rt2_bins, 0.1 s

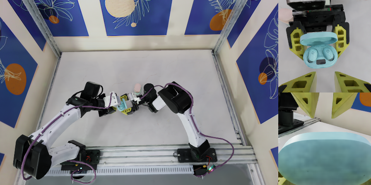R 261 96 78, -34 94 -2, 92 33 20, 58. L 233 126 138, 29 -58 -76, -95 -25 -17, 19. Camera -179 -9 961, 52 0 -86, -2 -100 -1

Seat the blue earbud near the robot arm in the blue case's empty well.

0 128 128 128 128 128 128 206 128 128 128 128 128 128 204
